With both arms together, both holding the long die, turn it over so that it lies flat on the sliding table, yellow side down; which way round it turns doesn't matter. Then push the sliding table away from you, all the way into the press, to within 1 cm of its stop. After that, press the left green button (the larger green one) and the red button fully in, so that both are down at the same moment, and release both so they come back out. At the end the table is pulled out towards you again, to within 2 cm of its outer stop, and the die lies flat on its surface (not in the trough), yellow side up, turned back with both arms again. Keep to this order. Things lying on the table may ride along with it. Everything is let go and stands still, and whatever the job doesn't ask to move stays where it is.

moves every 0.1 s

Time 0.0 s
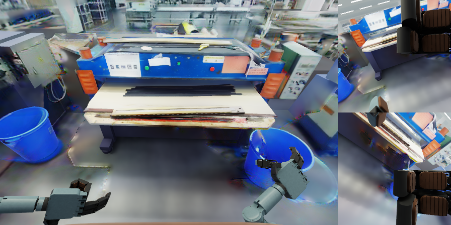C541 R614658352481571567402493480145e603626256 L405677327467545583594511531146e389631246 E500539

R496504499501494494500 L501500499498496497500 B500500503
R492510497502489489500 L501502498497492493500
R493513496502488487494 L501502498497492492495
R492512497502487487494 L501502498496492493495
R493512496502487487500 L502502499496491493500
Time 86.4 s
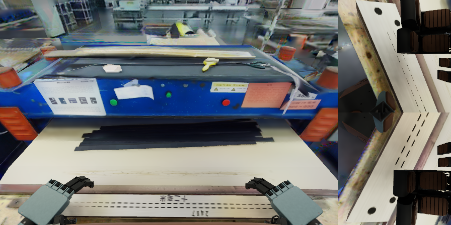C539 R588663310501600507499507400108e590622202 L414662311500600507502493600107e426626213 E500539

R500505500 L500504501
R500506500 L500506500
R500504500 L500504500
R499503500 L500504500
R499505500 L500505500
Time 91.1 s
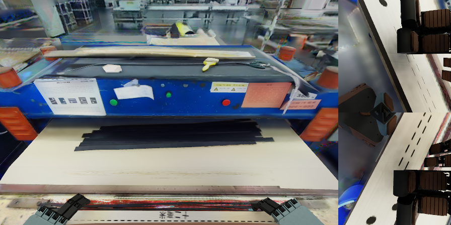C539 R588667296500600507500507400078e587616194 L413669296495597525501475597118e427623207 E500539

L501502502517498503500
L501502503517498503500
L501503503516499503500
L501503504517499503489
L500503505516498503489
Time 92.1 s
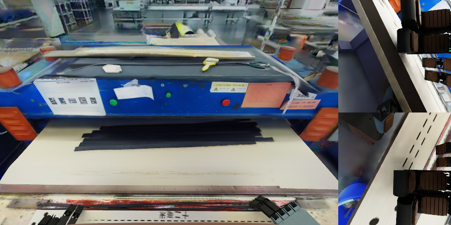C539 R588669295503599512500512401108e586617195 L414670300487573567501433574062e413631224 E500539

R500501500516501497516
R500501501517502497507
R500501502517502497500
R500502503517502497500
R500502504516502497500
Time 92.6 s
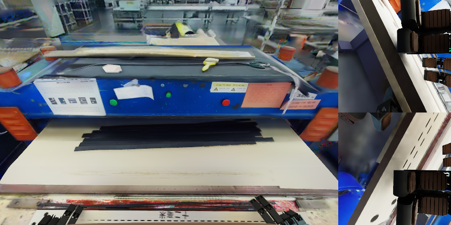C539 R588670296511589544499544410119e586621202 L414671299487573567501433574062e413631224 E500539

R500502505516502497489
R500503505517502497489
R500501505515501499472
R501501506513500501476
R501498504507500501460 L500498500500500500478
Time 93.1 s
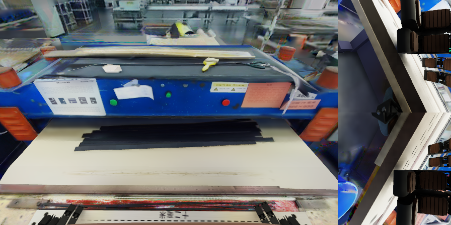C539 R588670298515573566499567426070e593627215 L414670299487573567501433574058e414631223 E500539

R502495502502500501460 L500496500500500500478
R501494500500500500460 L500494500500500500460e500498490
R500493500500500500464 L500494500500500500465e501497489
R500493500501500499469 L501494499500501500470
R500494500500500500473 L500494499500500500474
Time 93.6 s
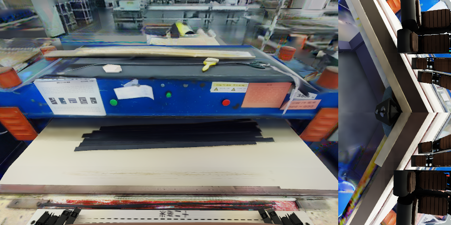C539 R588667298514573567500568426039e592627214 L414667300488573567502433574038e415630219 E500539

R500496500500500500475 L500497500500499501475
R500499500500500500477 L500500500500500500477
R501494502497500500478 L500495502497500500478
R501488504494501500478 L500489504494500500479
R500486504494501499479 L499486504494499500480
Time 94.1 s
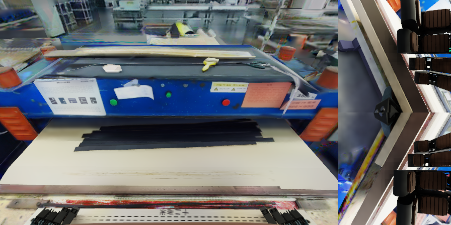C539 R588664300514577562499562422032e587624209 L414664301488578562501438578031e419628215 E500539

R499488504495500499482 L499488504495499501483
R500490503497500500484 L500491502496500501484
R500492502497500500486 L500493502497500500485
R500496501498500500485 L499496501498500500486
R500499500500500500486 L499499500500500501486
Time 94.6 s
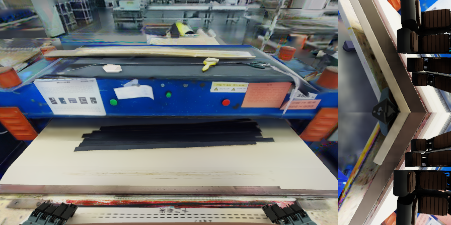C539 R588661301514581557499557418028e583622205 L414660302487581557502443582028e424626211 E500539

hold
hold
hold
R500496504494500500490 L500497504493500500490
R500493509488500500490 L500493509487500500490
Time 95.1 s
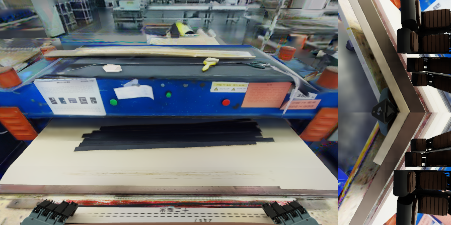C539 R588660302514585551499551414028e582621203 L414659303488585551502449586027e425625210 E500539

R500490510487500499490 L500490509487499501490
R500491509487500499490 L500492509487499501490
R500491509487500499490 L500491510487500501490
R500490509487500499490 L500491510487500501490
R500491510486500499490 L499493510486500501490
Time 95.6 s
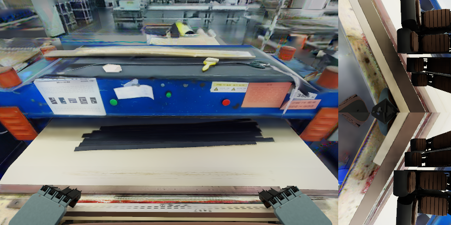C539 R588656307514596526498526403028e581618199 L414655309487596526501474597027e429622207 E500539

R501491512486499498490 L499492511486500501490
R501492513487499498490 L499492512487500502490
R501493513487500498490 L499493512487500502490
R501493514487500498490 L499494513486500502490
R501494514488499498490 L499495513487500502490
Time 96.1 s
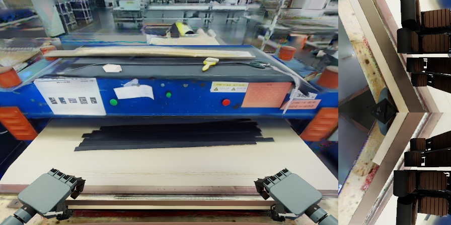C539 R588653313514599498499498400027e586624207 L414652314487599498501503600027e423626211 E500539

R502495515488499498490 L498496514488501502490
R501496516487500499490 L499498514487501501490
R501497517488500499490 L498498515487500502490
R501497517488499499490 L497498517488500502490
R501498514490500499490 L498498514490500501490
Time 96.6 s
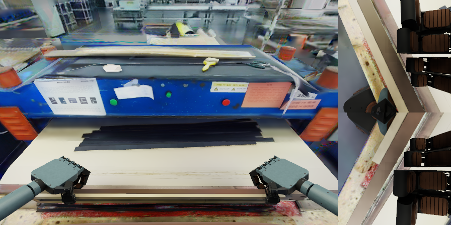C539 R588652320515595473499473404027e589630230 L414652321486595472501528596026e415632230 E500539

R501498514490500500490 L499497514490500501490
R500499513488500500490 L499499514489500501490
R501498516488500499490 L499499515488500500490
R501499516489499500490 L499498515488501500490
R501500515488499500490 L500499516488501501490
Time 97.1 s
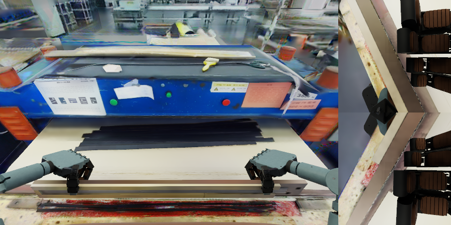C539 R588652327515586452500451413027e592629252 L414652328486586450501550586026e411631251 E500539

R501500516487500499490 L500500517488500501490
R501500514489500499490 L500500514489500500490
R501503513489500500490 L500502512488500500490
R501504513487500500490 L500504513488500500490
R500506512487500500490 L500506512488501500490
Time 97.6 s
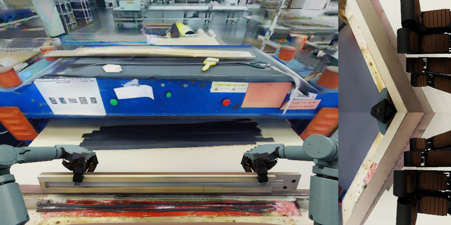C539 R588654334515572432500431427026e595622270 L414654335486572432501569572026e409624269 E500539

R500507512487500500490 L500507512487500500490
R501506511488500500490e511485525 L500506512488500500490
R501507511489500500490e511485522 L500506511489501500490
R502510510488500500490 L500509510488500500490
R501508509489500500490 L500508509490500500490
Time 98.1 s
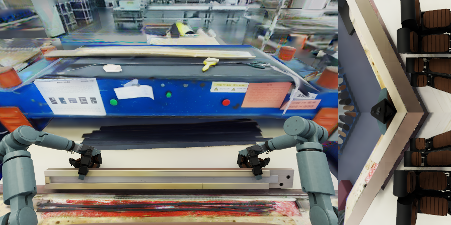C539 R588659339515555418500417445026e599614283 L414659340485554417501584555026e407616282 E500539

R501506506494500500490 L500506506494500500490
R501504504497500500490 L500505504496500500490
R500500504503500500516 L500500504503500500516
R500496506509501500516 L500496506509500500516
R500497508514501500529 L500497508513500500529
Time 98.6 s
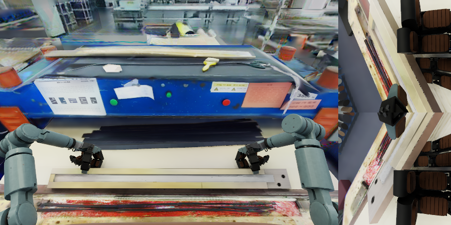C539 R589659343515560421499420440044e599614284 L413659344485559421500580559042e406616283 E500539

R500498510517500500521e504519477 L500497510517500500522
R500500510516500500522e504517478 L500500510517500500522
R501502511515500499514 L500503510515500500514
R500501508510500500500 L501502508510499500506
R500502508510500500512 L501502508510499500512
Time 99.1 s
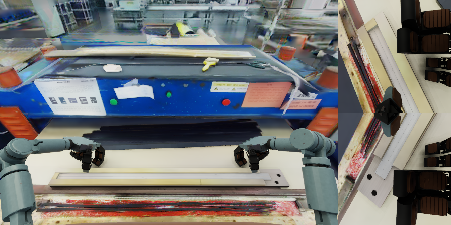C539 R589659349515579440499440420072e600621273 L413658350485579440500561580070e409622273 E500539

R500503512514500500512 L500503511513500500512
R500503507510500500506 L500503508510500499506
R500503506511501500514 L501503507511500499514
R500503511516501500513 L500504510516500500513
R499503506516500501519 L501503506517499499519
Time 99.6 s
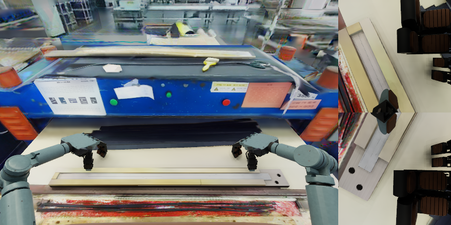C539 R589659355516592464499464407095e599626263 L413659356484592465501536593094e412627264 E500539

R499501503517501503515 L501501503517499497515
R500495500511501503507 L501496500510499497507
R500491496504501503500 L501491497504499497500
R501487498504501502500 L500487498504500497500
R501488498504500502500 L499488498504500497500
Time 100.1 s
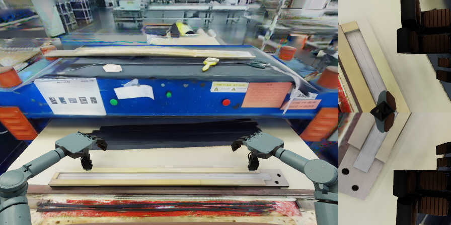C539 R588655355511597480500480402104e599629254 L414654356490597480501520598104e413629256 E500539

R500487499504500502500 L499488499504499498500
R501487499504501502500 L500488498504499498500
R500487498504500502500 L500487498504500498500
R500489498503500502500 L500488499503500498500
R501488499504501503500 L500488499503500498500
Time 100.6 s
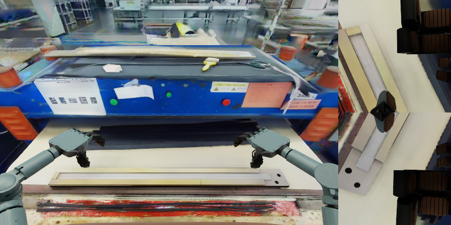C539 R588648355506599488500488401104e600630251 L414647356494599487501513599104e414630255 E500539

R501487499504501503500 L500487498504500498500
R500487498504500502500 L500487498504499498500
R500488498504500502500 L500489499504499497500
R501490499503501502500 L500490499503500498500
R501490499503501502500 L500490499503500498500
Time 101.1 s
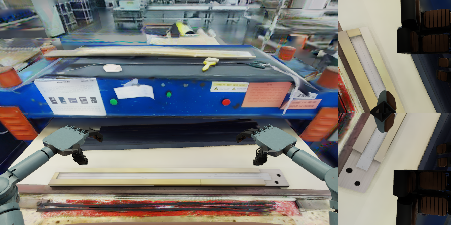C539 R589641354502600495499495400104e600630249 L414641355499600495501506600104e414630253 E500539

R500494499 L500494499
hold
hold
hold
hold
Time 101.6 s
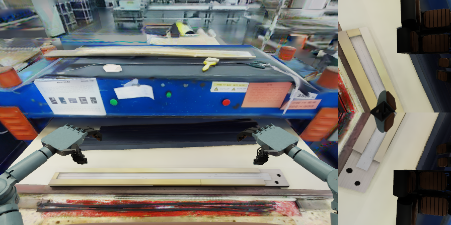C539 R589640354501600496499496400104e600630248 L414640355500600496501504600104e415630253 E500539

hold
hold
hold
hold
hold
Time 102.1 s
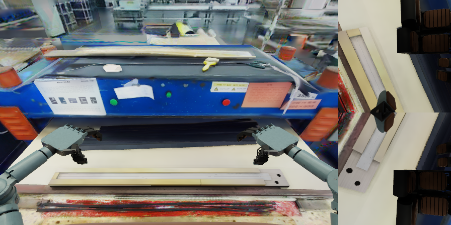C539 R589640354501600496499496400104e600630248 L414640355500600496501504600104e415630253 E500539

hold
hold
hold
hold
hold
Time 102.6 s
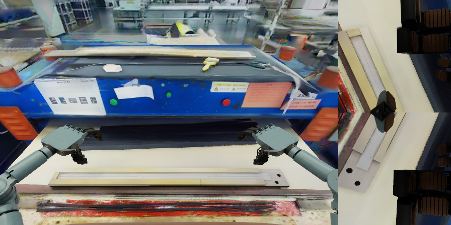C539 R589640354501600496499496400104e600630248 L414640355500600496501504600104e415630253 E500539

done
